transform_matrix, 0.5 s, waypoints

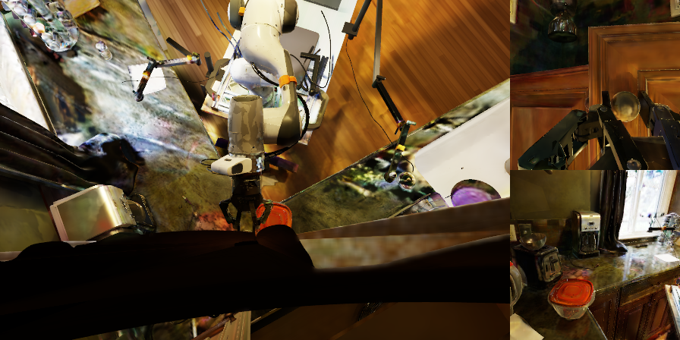R 640 180 597, 85 31 -43, -34 94 0, 31. Camera 650 207 1396, -21 -8 -97, -34 94 0
matrix: -0.405 -0.340 0.849 0.640 -0.145 0.940 0.308 0.180 -0.903 0.002 -0.430 0.597; gripper: 0.031

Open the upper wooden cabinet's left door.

matrix: -0.391 -0.163 0.906 0.562 -0.064 0.987 0.150 0.162 -0.918 0.001 -0.396 0.599; gripper: 0.000
